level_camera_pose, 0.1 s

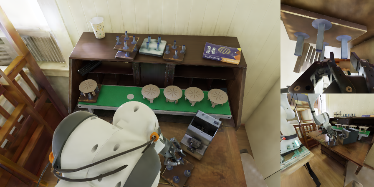R 165 903 322, 73 62 -28, 34 2 94, 40. Camera 947, -3 77 63, 100 4 0
R541726330573562472534502594040

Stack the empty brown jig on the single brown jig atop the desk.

R542728331573563473535500594040
